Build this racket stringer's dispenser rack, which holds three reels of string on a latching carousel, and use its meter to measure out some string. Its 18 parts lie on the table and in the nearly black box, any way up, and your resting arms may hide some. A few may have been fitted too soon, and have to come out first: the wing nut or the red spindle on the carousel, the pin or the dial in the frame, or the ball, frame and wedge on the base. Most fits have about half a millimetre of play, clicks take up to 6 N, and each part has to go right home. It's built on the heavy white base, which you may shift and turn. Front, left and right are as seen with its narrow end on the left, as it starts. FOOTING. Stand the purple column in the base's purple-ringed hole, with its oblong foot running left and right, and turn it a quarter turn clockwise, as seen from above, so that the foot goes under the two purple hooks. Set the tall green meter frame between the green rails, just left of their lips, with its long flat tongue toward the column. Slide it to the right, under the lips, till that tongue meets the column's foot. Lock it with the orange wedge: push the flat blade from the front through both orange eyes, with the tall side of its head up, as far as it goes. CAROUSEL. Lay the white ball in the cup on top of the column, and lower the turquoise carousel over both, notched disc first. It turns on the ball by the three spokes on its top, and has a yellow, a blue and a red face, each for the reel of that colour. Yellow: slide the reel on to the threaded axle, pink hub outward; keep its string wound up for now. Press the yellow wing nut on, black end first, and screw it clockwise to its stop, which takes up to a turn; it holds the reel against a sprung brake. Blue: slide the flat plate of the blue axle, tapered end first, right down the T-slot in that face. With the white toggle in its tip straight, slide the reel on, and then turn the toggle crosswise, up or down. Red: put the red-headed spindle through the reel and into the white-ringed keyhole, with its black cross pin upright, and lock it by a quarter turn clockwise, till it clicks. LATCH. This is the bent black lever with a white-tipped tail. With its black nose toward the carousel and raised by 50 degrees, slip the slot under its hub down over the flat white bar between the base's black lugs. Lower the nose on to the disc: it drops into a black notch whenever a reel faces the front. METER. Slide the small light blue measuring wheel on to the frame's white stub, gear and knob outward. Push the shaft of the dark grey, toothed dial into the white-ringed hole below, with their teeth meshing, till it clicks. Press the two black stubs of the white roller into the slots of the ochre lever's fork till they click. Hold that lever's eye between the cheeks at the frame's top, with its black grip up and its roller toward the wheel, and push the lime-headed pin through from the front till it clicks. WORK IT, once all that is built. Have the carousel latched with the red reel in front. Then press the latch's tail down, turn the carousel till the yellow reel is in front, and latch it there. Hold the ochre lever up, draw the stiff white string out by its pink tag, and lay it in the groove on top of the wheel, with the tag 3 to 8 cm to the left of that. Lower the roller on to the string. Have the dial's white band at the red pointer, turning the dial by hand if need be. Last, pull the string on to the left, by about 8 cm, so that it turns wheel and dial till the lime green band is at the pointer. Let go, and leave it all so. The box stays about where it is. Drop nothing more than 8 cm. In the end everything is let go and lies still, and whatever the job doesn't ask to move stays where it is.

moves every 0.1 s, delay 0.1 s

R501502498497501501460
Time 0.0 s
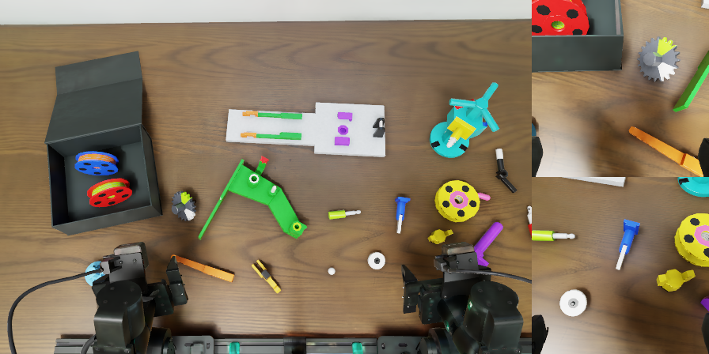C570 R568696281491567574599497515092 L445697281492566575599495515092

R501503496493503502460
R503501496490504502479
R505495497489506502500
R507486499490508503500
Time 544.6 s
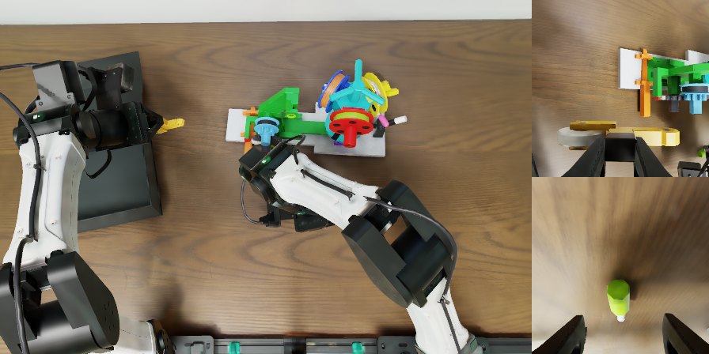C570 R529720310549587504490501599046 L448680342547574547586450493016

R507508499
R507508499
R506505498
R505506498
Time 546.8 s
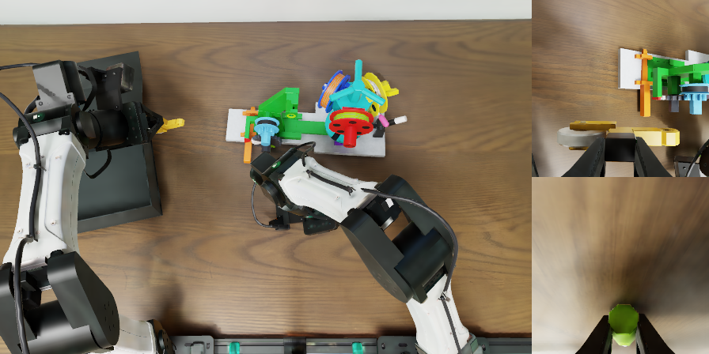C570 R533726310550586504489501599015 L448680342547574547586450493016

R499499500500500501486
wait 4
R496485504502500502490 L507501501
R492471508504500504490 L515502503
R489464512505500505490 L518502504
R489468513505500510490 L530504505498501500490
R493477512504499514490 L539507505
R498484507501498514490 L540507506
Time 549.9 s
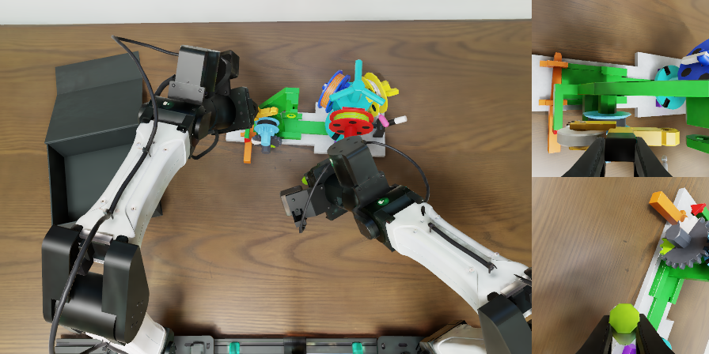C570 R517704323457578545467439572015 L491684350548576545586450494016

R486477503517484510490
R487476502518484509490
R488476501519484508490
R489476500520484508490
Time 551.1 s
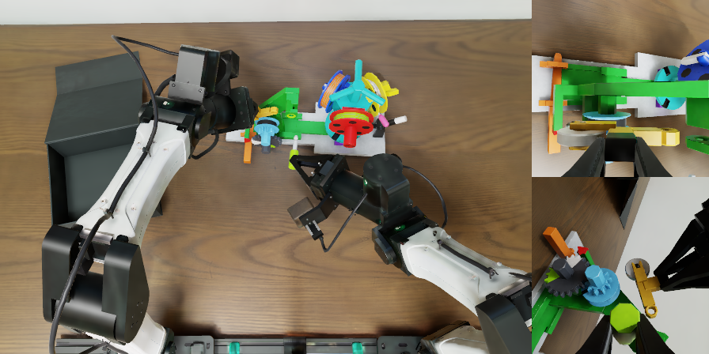C570 R509687326424533556469406513015 L491684350548576545586450493016

R491494500506495501490
R490496500505495501490
R491499499503496501490
R493501499501497500490
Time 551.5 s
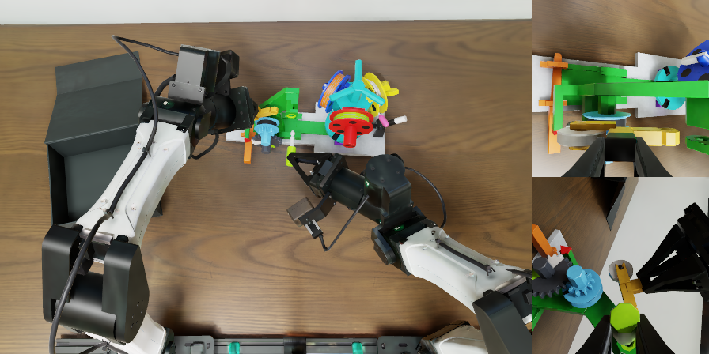C570 R507684326422527556470405504015 L491684350548576545586450493016

R494502499
R494501499
R494501499
R494501499
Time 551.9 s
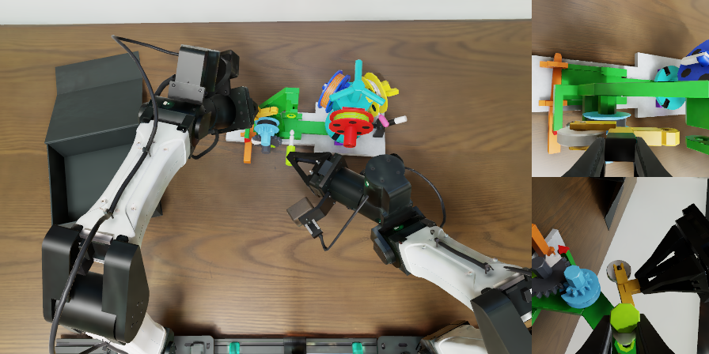C570 R507684326421527556470405503015 L491684350548576545586450493016

R495500499
R497498500
R498497501
R498497502
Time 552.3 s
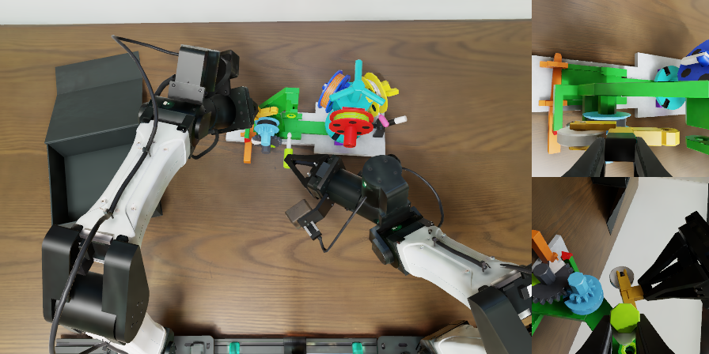C570 R506685325420528554470405504015 L491684350548576545586450493016

R499497502
R499496502
R499496502
R499496502
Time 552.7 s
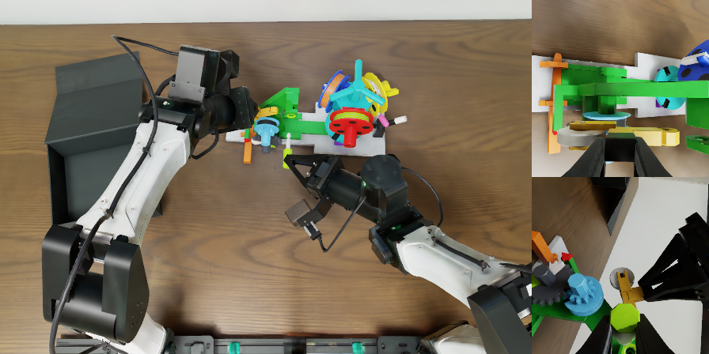C570 R506685325420528554470405504015 L491684350548576545586450493016

R500498501
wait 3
L503500499
L506499499
L507499499
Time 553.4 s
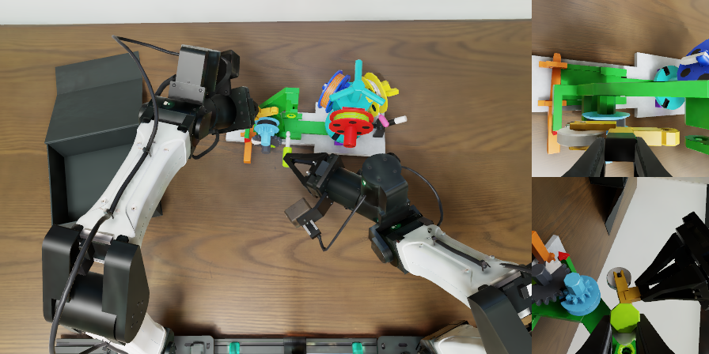C570 R506685326420527554470405503014 L491684350548576545586450493016

L507498500
L506498501
L503500501
hold
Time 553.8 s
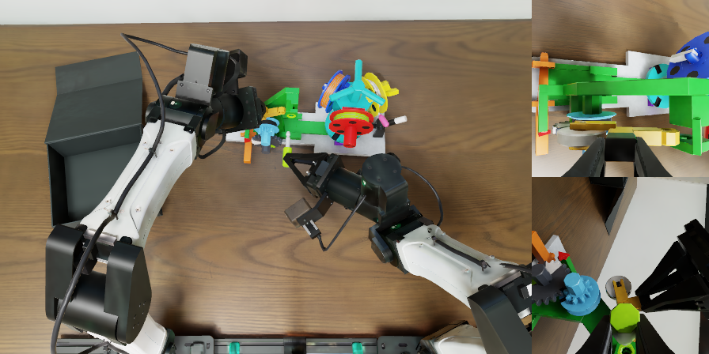C570 R506685326420527554470405503014 L494683350549575545586449492016

hold
hold
L500501501
L500501502498499501490
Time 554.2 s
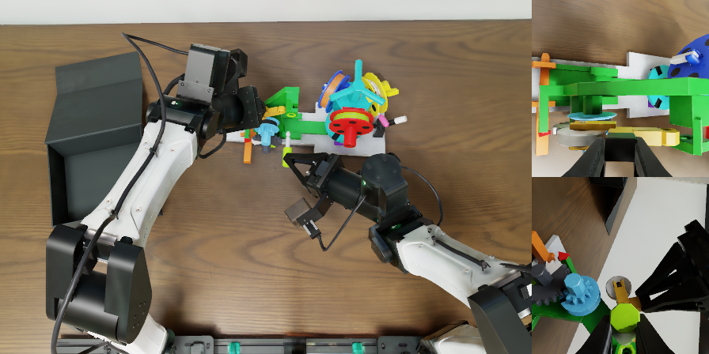C570 R506685326420527554470405503014 L494683350548575545586449493016

hold
hold
L499501498
L499501498
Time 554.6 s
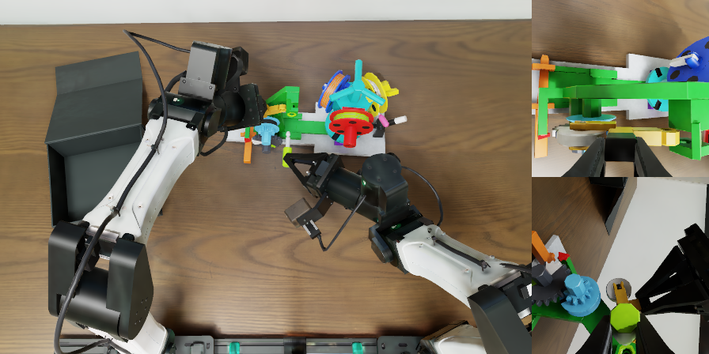C570 R506685326420527554470405503014 L495683350548576545586449493016

L499501499
hold
hold
hold
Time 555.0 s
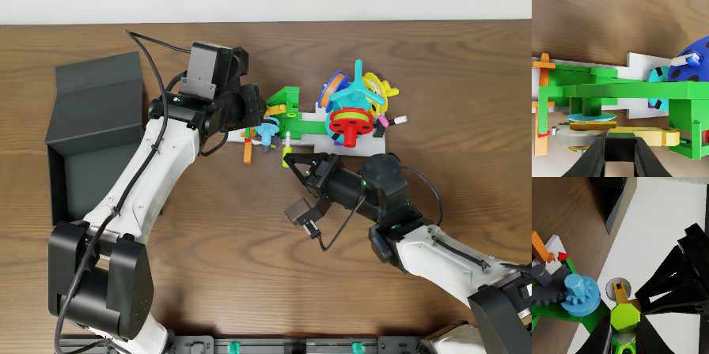C570 R506685326420527554470405503014 L495683350548576544586450494016

L502500499
L505500499
L505500499
L503500500
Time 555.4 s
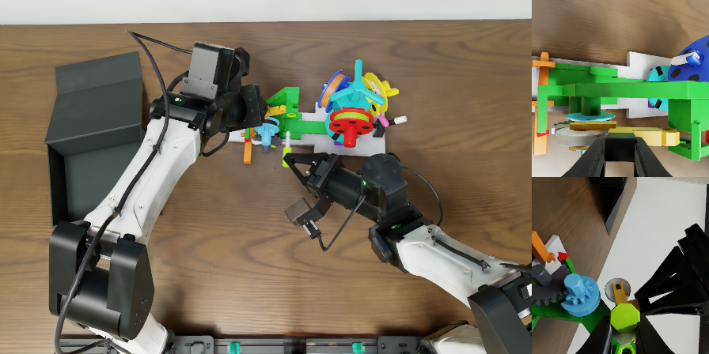C570 R506685326420527554470405503014 L496684350547576544586450494016

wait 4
L503500500
L506500499
L506500499
L507499499
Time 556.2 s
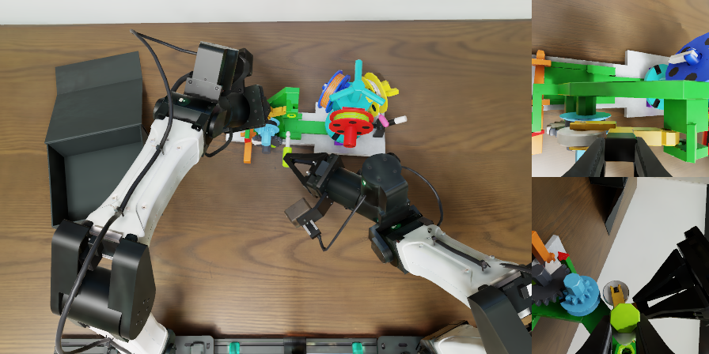C570 R506685326420527554470405503014 L497684350547577544586450494016

L508499500
L508499500
L506499500
L504499500
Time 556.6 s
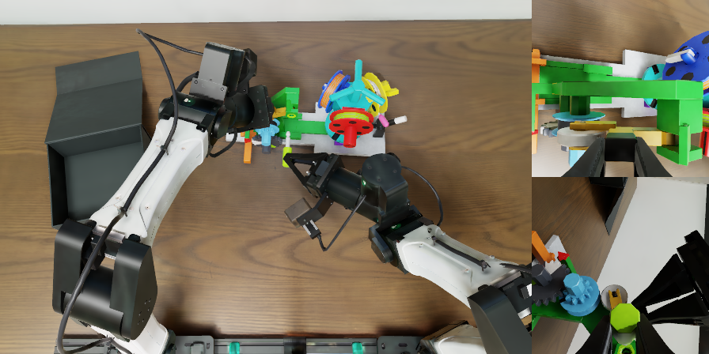C570 R506685326420527554470405503014 L498684350547577544587450495016

L503499500
L503499500
L503499500
L503499500
L502499500
hold
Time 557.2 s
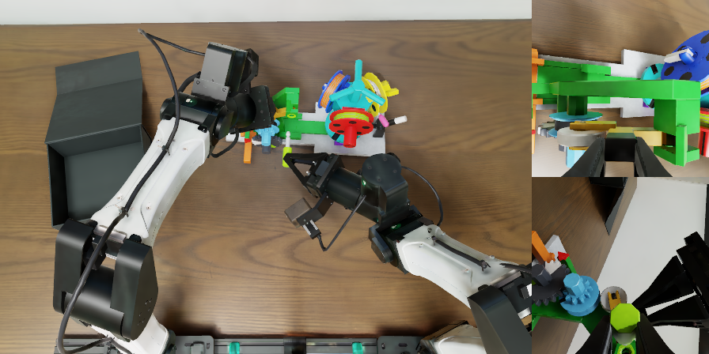C570 R506685326420527554470405503014 L499684349547577544587450495016

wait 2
R502500502500499500490
R505500504500499499490
R503500506
R502497509
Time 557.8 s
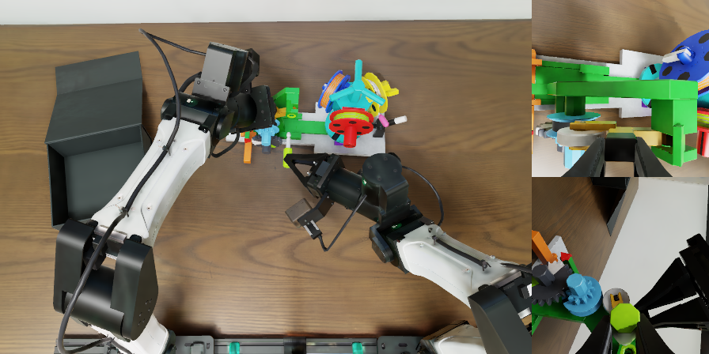C570 R506685326420528553469405504014 L499684349547577544587450494016

R500496511
R500499512
R500503510
R500504507
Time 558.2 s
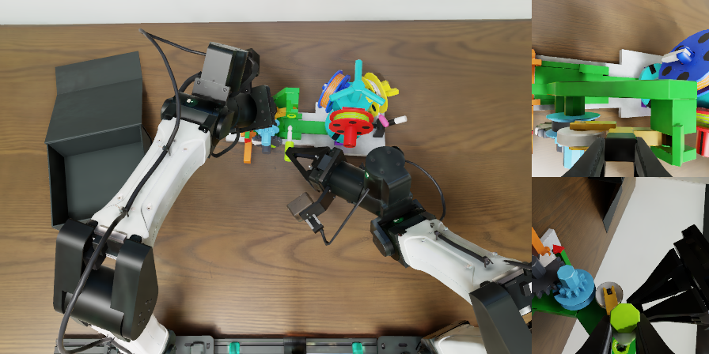C570 R507683328420527554469405502014 L499684349547576544586450494016

R500504504
R500504503
R500504504
R500503503
